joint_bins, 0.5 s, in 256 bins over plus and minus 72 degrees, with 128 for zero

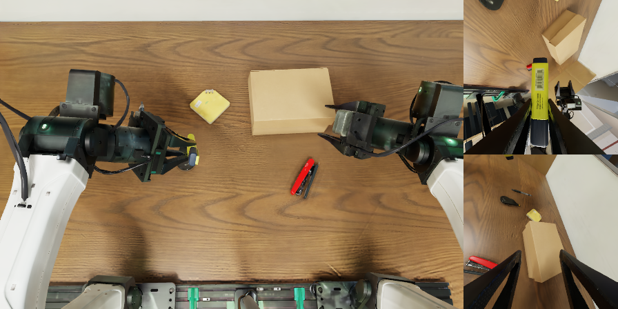R joints -8 79 52 -27 -54 -86, 339 -162 208, 46 75 -48, 83 -17 53, 53. L joints -4 77 67 -61 47 -66, 269 110 241, 18 -74 -65, 75 -33 58, 24. Camera 66 34 789, 33 -1 -94, -1 -100 0

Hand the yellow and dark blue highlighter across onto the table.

141 121 88 217 113 167 147 112 131 114 182 147 95 0
